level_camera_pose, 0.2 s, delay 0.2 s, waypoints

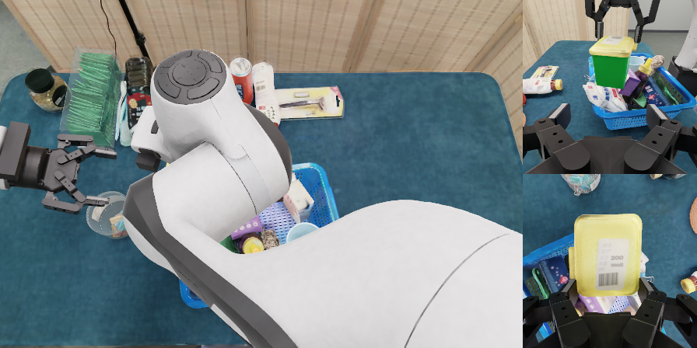R -100 604 235, -10 99 6, 23 -4 97, 66. L -287 632 252, 92 39 0, 0 0 -100, 85. Camera 854, 0 92 38, 100 0 0
R475651309490599506523496597066 L428658313592539500500500400085

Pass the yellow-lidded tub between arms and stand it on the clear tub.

R455652313490599504500496600055 L428658313592540500500500400085
